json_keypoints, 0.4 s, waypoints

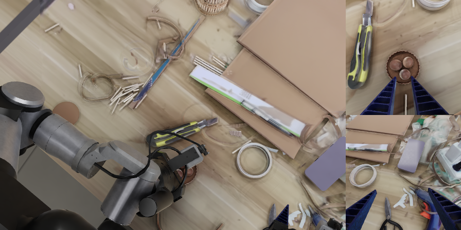R 344 -228 115, 76 19 -62, 23 -97 0, 103. L 246 79 41, 37 -15 -92, -37 -93 0, 31. Camera 171 32 1023, 19 14 -97, 61 -79 0
{"right": {"points": [252.6, -249.8, 189.1, 330.1, -167.6, 115.4, 358.7, -287.4, 114.8]}, "left": {"points": [202.0, 96.9, 150.8, 236.8, 55.3, 40.8, 255.6, 102.4, 40.6]}}

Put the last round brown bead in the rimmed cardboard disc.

{"right": {"points": [252.7, -250.0, 189.2, 329.9, -167.5, 115.4, 358.8, -287.4, 114.7]}, "left": {"points": [213.0, 118.5, 197.5, 235.3, 43.3, 87.8, 280.9, 157.7, 87.7]}}
